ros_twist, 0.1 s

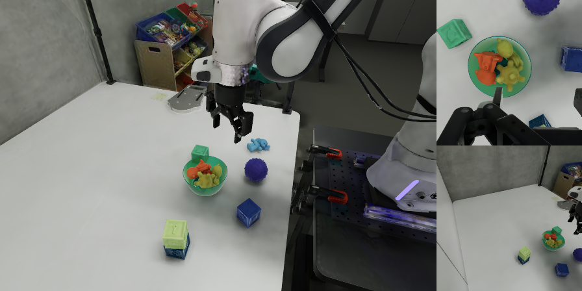R 474 60 267, 5 -5 -100, -86 51 -7, 80. Camera 347 554 663, 22 -73 -65, -96 -29 0

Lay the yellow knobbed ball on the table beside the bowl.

twist: {linear: {x: 0.106, y: 0.037, z: -0.187}, angular: {x: -0.06, y: 0.12, z: 0.75}}
gripper: {position: 0.075}
